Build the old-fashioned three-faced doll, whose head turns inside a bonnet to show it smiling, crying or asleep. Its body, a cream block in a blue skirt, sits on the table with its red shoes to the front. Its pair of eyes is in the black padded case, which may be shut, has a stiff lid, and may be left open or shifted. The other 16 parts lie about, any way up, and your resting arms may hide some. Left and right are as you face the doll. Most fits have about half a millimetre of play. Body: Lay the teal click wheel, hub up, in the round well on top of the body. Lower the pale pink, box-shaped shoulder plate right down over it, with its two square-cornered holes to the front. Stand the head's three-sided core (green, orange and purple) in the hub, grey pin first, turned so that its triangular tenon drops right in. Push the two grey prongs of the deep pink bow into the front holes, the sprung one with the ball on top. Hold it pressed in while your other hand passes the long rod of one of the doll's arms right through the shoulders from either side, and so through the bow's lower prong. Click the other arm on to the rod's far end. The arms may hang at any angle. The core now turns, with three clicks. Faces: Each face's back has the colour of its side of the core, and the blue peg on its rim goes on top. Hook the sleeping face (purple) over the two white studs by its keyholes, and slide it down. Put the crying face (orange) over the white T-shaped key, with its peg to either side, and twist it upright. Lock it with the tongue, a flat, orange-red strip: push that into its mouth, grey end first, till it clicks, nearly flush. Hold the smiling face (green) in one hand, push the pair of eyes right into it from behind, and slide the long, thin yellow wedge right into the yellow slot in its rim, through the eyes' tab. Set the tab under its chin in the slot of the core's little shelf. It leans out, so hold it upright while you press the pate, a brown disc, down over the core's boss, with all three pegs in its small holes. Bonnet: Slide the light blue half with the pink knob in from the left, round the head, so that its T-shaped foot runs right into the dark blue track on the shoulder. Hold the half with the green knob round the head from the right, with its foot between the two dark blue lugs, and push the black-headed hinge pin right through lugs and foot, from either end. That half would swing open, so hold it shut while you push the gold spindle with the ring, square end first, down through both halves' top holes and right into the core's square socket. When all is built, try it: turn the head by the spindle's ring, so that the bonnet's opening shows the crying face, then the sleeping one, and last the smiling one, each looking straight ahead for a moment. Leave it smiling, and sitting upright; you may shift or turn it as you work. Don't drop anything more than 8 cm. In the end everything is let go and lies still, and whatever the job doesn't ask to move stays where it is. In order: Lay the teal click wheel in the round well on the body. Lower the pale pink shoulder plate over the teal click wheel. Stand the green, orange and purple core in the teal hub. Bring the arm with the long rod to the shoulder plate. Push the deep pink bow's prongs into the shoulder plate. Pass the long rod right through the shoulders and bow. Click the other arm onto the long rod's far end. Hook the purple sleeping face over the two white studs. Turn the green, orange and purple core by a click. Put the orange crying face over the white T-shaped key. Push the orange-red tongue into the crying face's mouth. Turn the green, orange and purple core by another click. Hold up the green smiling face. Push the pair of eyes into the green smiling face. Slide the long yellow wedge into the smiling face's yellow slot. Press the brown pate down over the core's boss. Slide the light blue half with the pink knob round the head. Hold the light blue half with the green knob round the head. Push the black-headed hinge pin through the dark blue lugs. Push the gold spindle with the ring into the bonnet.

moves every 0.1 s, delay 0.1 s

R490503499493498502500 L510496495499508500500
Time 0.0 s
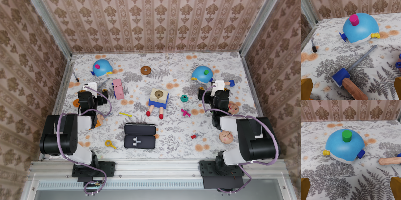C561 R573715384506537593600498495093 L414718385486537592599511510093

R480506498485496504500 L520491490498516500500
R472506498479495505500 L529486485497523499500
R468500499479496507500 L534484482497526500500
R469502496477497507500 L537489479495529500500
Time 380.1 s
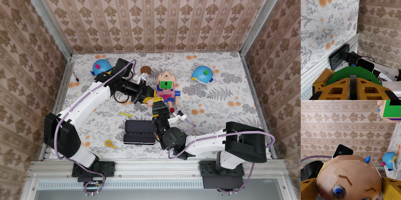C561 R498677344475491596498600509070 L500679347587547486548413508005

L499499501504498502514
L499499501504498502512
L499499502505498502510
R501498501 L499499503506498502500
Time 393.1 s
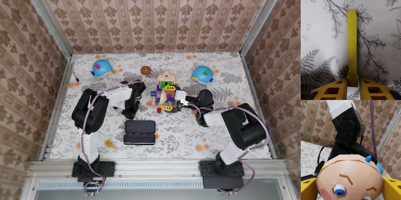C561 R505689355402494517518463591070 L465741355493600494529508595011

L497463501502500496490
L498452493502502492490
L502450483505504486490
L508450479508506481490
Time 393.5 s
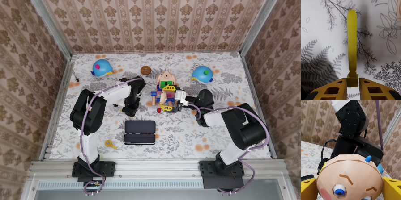C561 R505689355402494517518463591070 L467737357496600495529506595011

L511459473509507478490
L515468474510508477490
L519472479512509476490
L522470483514510474490
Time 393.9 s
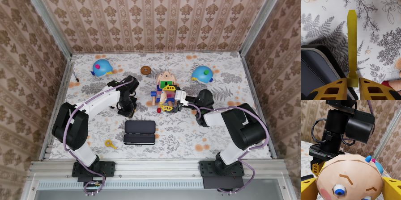C561 R505689355402494517518463591070 L469724350515599502532493594011

L524468484515512473490
L525466485516513473490
L526465485517514473490
L526465485517514473490
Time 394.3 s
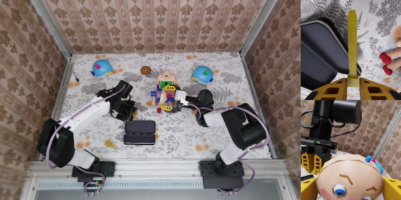C561 R505689355402494517518463591070 L473717343536593509535477591011

L526465484517515474490
L526464484518515474490
L526463484519516474490
L525462484519516473490
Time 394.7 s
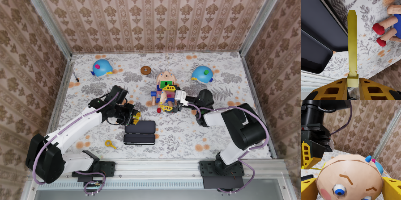C561 R505689355402494517518463591070 L479709337559580514538457582011

L525461484520517473490
L525461484521517474490
L525460483522518474490
L524459484523518474490
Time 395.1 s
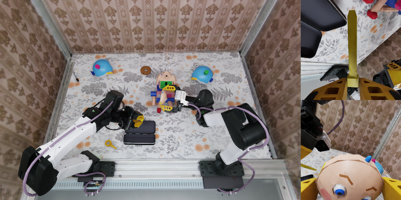C561 R505689355402494517518463591070 L485702331575564514537441572011

L523459485524518474490
L523459485524518474490
L522460486525519474490
L521460487526519474490
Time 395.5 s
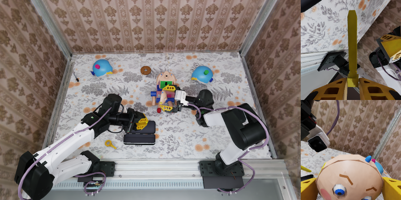C561 R505689355402494517518463591070 L491696327587548509534427559011

L520461489527519474490
L520463489527519474490
L519467490527519475490
L517469490527518476490
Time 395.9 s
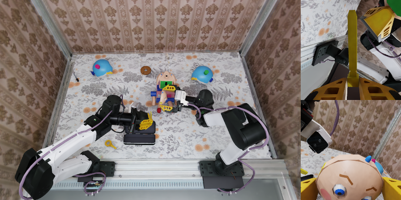C561 R505689355402494517518463591070 L495691325595532503527415545011

L512470490524515479490
L510471492524513481490
L508473493523512482490
L506477493520510485490
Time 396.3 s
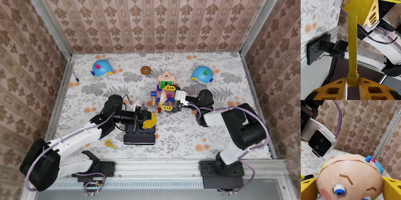C561 R505689355402494517518463591070 L501688324598518493519406530011

L502480496516507488490
L500481498514504490490
L499484502513503492490
L499485502512502493490
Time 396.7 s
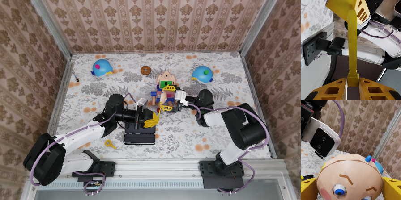C561 R505689355402494517518463591070 L502687324598513488515404524011

L498484501512501493490
L498481500512501492490
L498481500512501492490
L498481500512501492490
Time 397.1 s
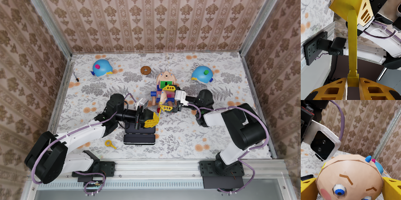C561 R505689355402494517518463591070 L502688325598513487516404523011

L498482500511501493490
L498483500511500493490
L499484500510500494490
L499485501510500494490
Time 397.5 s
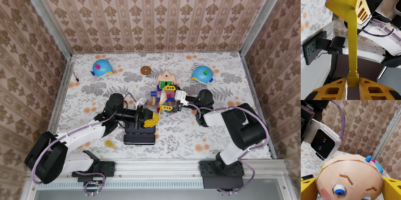C561 R504689355402494517518463591070 L502686325598511486514403521011

L499489500507500496490
L499497500
hold
L500504499497500501490
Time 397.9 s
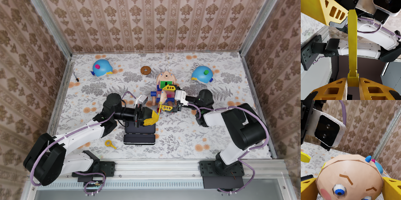C561 R504689355402494517518463591070 L502682325599507487508401511011

L500504499497500501490
L500504500497500501490
L500504499497500502490
L500504499497500502490
L500504500497500501490
L500504500497500501490
L500504499497500501490
L500504502498499502490
L501504504499499503490
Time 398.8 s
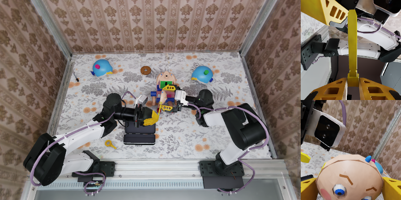C561 R504689355402494517518463591070 L502682325599507487508401512011

L501504506500498504490
L502502507501498504490
L502499510503497504490
L503496512504497503490
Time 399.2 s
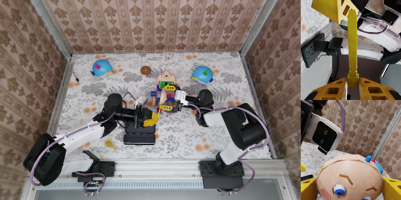C561 R504689355402494517518463591070 L502685325599510487512402516011

L503494512505497502490
L503495510505497501490
L502495509504497501490
L502495509504497500490
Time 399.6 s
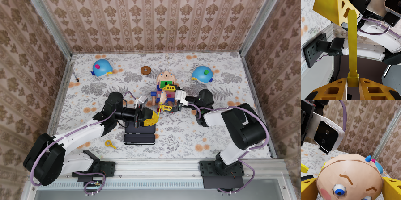C561 R504689355402494517518463591070 L502685325598512487514402515011

L503494509504497500490
L503493509504497500490
L502494508504497500490
L501497506502498500490
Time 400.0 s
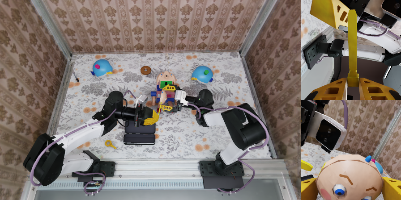C561 R504689355402494517518463591070 L502684326598512488514402514011

L500501503
hold
hold
hold
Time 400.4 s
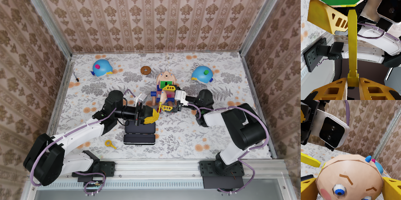C561 R505689355402494517518463591070 L502683327599513490514402512011

hold
L501501501
L501500503
L501500504
L501499504
L501499505
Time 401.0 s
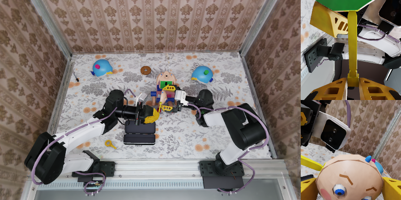C561 R505689355402494517518463591070 L503684328599513490514402513011

L501500506
L501500507
L501501507
L500500504
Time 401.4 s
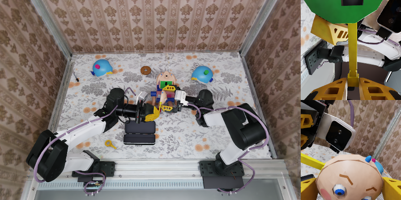C561 R505689355402494517518464591070 L503684331599514491515402513011

hold
hold
L499499498
L499499498
hold
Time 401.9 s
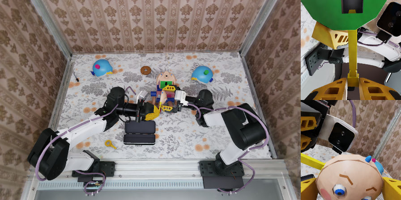C561 R505689355402494517518464591070 L503684332599514491515402513011

hold
hold
hold
hold
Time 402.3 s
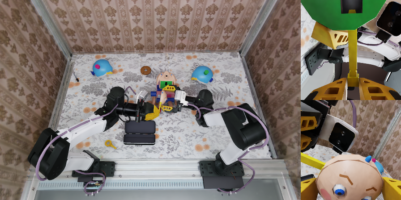C561 R504689355402494517518464591070 L503684332599513491514402513011

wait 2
L501500501
L501501504
L502501507
L502501509
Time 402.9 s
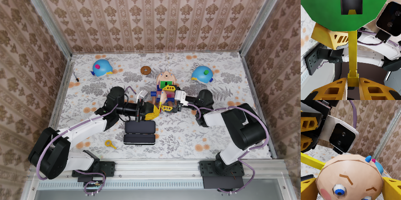C561 R504689355402494517518463591070 L503684332599513490514402512011

L503501509
L503501510499499500490
L503501511
L503501511
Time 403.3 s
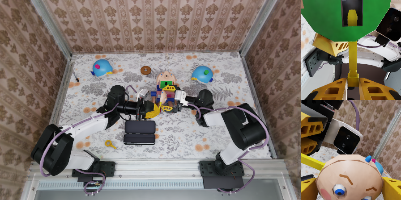C561 R504689355402494517518463591070 L503685334599512490513401511011

L503501511
L503501511497499501490
L503501511497499501490
L503501512497499501490
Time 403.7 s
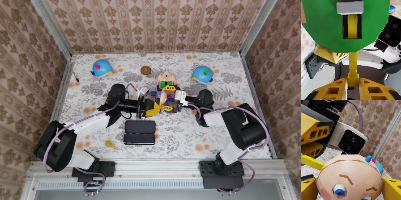C561 R504689355402494517518463591070 L504685337599511490512401511011

L503501511497499501490
L503501511497499501490
L502501508497499501490
L502501506497499501490
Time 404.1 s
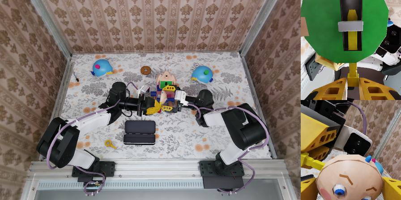C561 R504689355402494517518463591070 L504685340599511490512401511011

L501501504497499501490
L501501504497499501490
L502500504497499501490
L502501504497499502490
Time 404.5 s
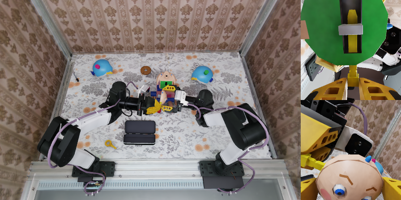C561 R504689355402494517518463591070 L504685340599510490511401511011

L501501503497499502490
L501501502498499501490
hold
hold
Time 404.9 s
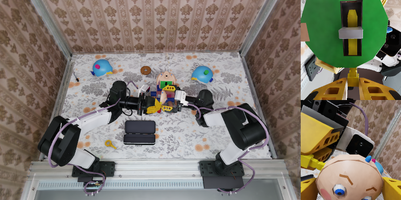C561 R504689355402494517518463591070 L505685340599511490512401512011

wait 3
L501501503
L501501504
L501501505
L501501505
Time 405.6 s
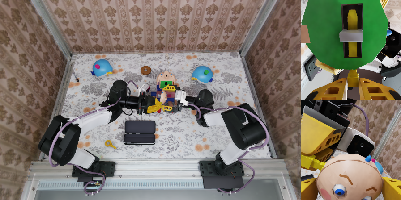C561 R505689355402494517518463591070 L505685341599511490512402513011

L500501505
L501501505
L500502505501499500490
L500501505
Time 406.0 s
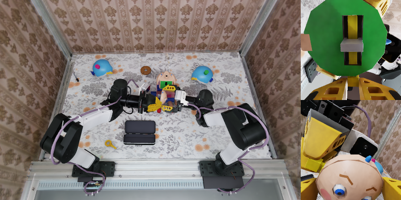C561 R505689355402494517518463591070 L505686343599511491512402514011

L499501505501498500490
L499501506
L499501505
L499502505
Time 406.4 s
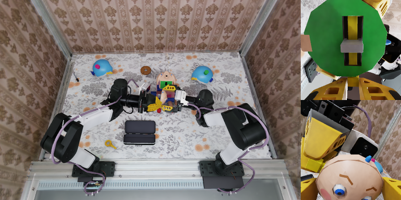C561 R505689356402494518519463591070 L505686343599511490512402514011

L499502505
L499502505
L499501505
L500501505
L499501504
L499501502
L499501502
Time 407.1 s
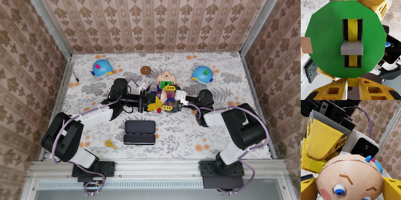C561 R505689356402494518519464591070 L505686344599511490512402514011

L500501502
L500501502
L500501502
L500501502
L500501502
L500501502
L500501502
L500501502
L500501501500500500490
L500501500499503499490
L500501500499503499514
R500500498 L500500500499503499506
R500499498
R500498498 L500500498498502500500
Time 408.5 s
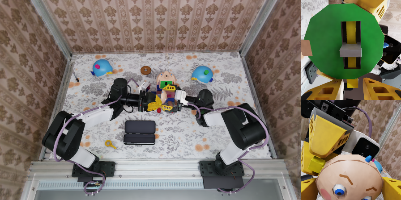C561 R505689356402494519519464591070 L505686345599510490511401512019

R499499497 L500498497
R499499497 L500498497
R499499498 L500498497
R499499498 L500498497
R499499498 L500498497
R500499498 L494497497
R500499498 L487496497
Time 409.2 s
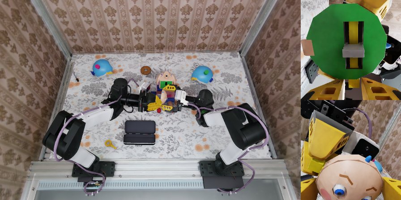C561 R505689356402494518519464591070 L505686345599510489511401513017

L475495498
L466494497
R502501508500510500490 L465497500502500502500
R505503516499520501490 L469502500504501504500
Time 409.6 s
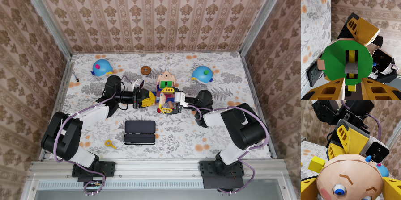C561 R503689352401494511512462592070 L497686351599510498511402514017

R505504517499521501490 L479506497503503504500
R508505518499524501490 L486507504505502505500
R510503522500527501490 L490508510507501506500
R512502521501527501490 L492510515507499507500
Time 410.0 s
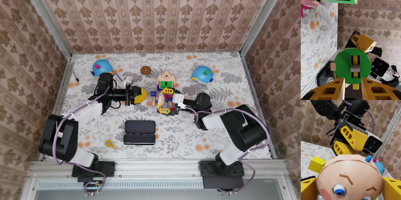C561 R502690352402494519520464591070 L489688357599515506515402511017

R513502522501529501490 L492517521507496510500
R514503524501532501490 L494520523508494512500
R515503523501528501490 L497516516507496510500
R517502524501530500490 L497517518508495512540
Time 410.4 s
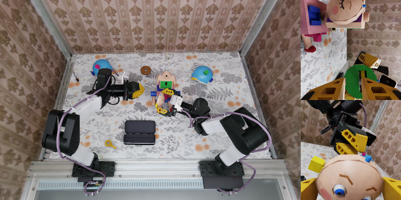C561 R502692354408494538537465586070 L485693368595525517524403504017

R519501526502533500490 L498518522509494513540
R519503524502535499490 L499520527510492516540
R520504524501537498490 L500521529511492517533
R524504526501539498490 L501522528511492519524
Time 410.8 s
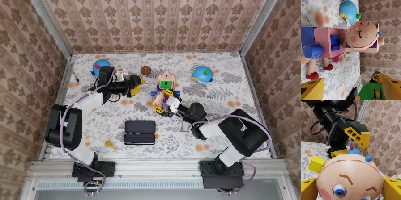C561 R501694357417495555553464577070 L483699378588535531538407499073

R526505527501540497490 L501522529512492520508
R528507527500540496490 L503522528511493521500
R528509528500540496490 L503522528511493521500
R527511528499539495490 L502521529511493521500
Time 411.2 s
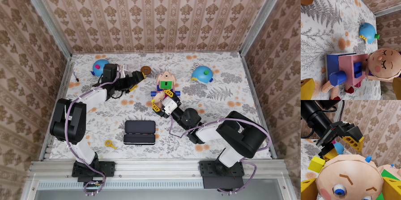C561 R502694359434495575571462560070 L480706391574547547556417496089

R526512528499539494490 L502521528510493522500
R527509525499539494490 L503520529510494523500
R527510523499539493490 L503519530510494523500
R527513521498539492490 L502520529509494524500
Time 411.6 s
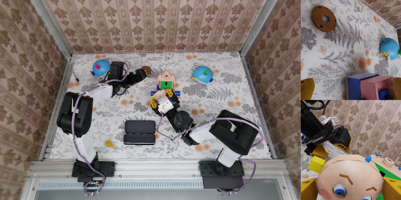C561 R503695364456497590583460539070 L478713402557556560572431495089

R528516520497538491490 L501521528509494524500
R528517518496538491490 L502521528508495525500
R528517516496538490490 L504521527507495525500
R525517512496530490490 L507521527507495526500
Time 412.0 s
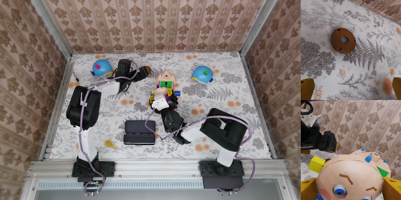C561 R505696368482497598590458515070 L476720414537561570586450498089

R524517507495522490490 L508521524506496526500
R522516504495515491490 L508516513503498520500
R518515504496512492490 L510516509502499519500
R515513503496510493490 L512514507501500518500
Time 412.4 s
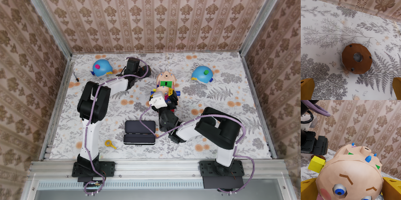C561 R507697370496498600590456503070 L475725424518562577595469503089

R514513503496509493490 L516515508501501518500
R512512503497508494490 L515513500499502514500
R509510503498506495490 L514514497499503513500
R506506502498504497490 L514512497498503511500
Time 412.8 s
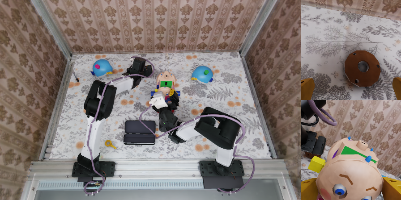C561 R510699370501500600588452499070 L477729428507561579598482505089

R503501502 L516510499499503511500
R501498501 L518511497498504510500
R500497500 L518511495498504510500
R500497500 L517512496497504509500
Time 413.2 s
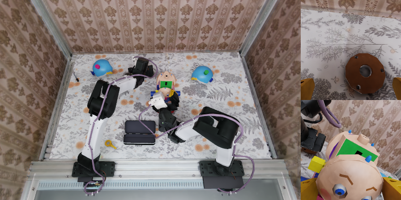C561 R510701370504502600586449498070 L477730431501559580599490506089

R500497500 L517512496497504509500
R500497500 L515511495497504508500
R500497500 L514510492497504506500
R500497500 L513508490496504505500
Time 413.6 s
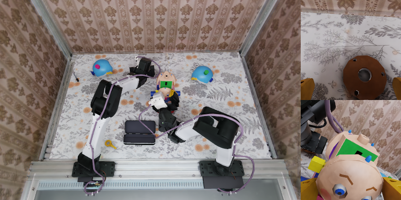C561 R510701370504502600586449498070 L478732432497559581600496507089

R500497500 L514506491496504503500
R500497500 L514506491496505503500
R500497500 L515507491496505503500
R500497500 L513507491497505502500
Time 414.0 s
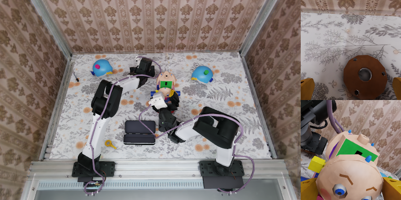C561 R510701370504502600586449498070 L479732432496559581600498507089

R500497500 L509506493497503501500
R500497500 L503504497
R500497500 L500502499
R500497500
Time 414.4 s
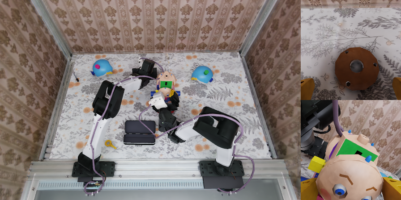C561 R510701370504502600586450498070 L482733430497561579600500504089

R500498500
hold
hold
hold
